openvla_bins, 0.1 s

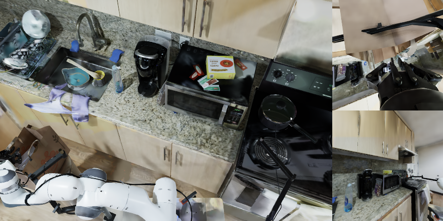R -801 207 1550, 1 -47 88, -95 -28 -14, 21. Camera 1617, 0 -53 -85

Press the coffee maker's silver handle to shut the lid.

129 124 124 119 126 131 61
